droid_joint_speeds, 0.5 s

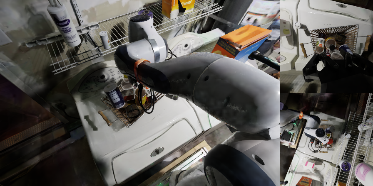R joints -1 -7 -3 -119 -2 111 -10, 510 -34 237, -3 0 -100, -15 99 0, 58. Camera 123 195 825, 47 -27 -84, -50 -87 0

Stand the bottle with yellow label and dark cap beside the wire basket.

[0.00, 0.03, 0.00, -0.07, 0.00, 0.10, 0.00, 0.29]
